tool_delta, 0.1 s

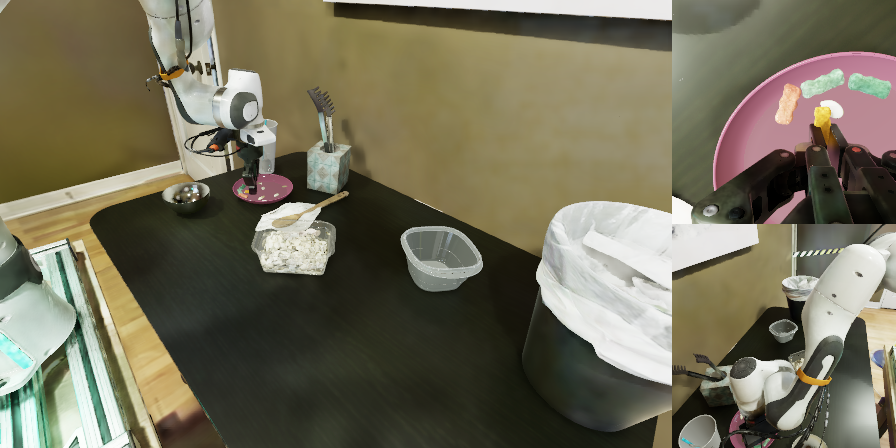R -234 502 914, 0 100 0, -2 0 100, 9. Camera 519, 3 56 83, 100 -5 0

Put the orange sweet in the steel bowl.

R500500486500500499491
